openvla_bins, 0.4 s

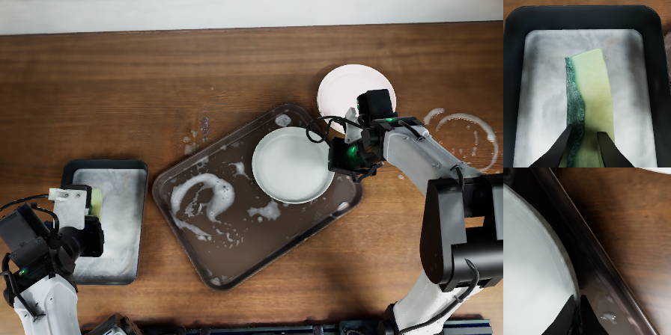R 183 -3 929, -32 22 92, 94 16 29, 4. L -318 106 824, 1 -28 96, 100 0 -1, 17. Camera 894, 0 -35 -93

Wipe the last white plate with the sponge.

128 128 133 130 130 127 0 128 136 152 128 128 128 0
